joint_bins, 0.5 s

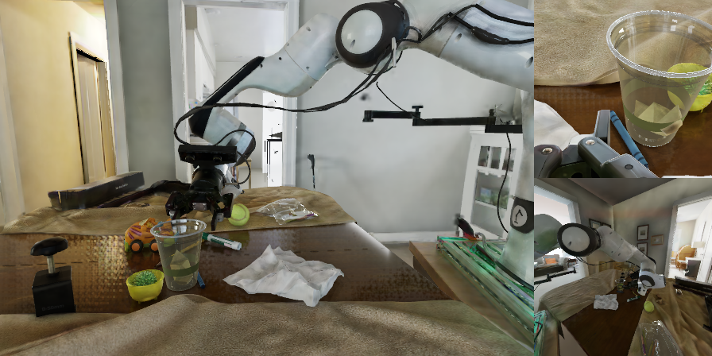R joints -17 60 -4 -72 57 86 39, 644 5 88, -12 91 -40, 99 15 4, 76. Camera 405 545 282, 16 -97 -17, -99 -16 0

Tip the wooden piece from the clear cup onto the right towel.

127 132 130 128 132 129 131 223
